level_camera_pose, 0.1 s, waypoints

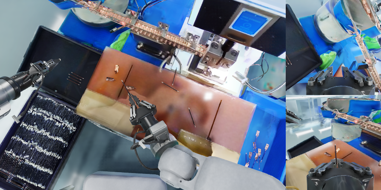R -44 693 198, -46 44 77, 86 0 51, 3. L -293 654 301, 40 59 70, 63 -73 26, 21. Camera 771, 0 96 27, 100 0 0
R489673299454544577586500551003 L427663325540559570563427526021

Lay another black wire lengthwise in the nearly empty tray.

R475669307453541578586500551000 L448661316552548571563423506022
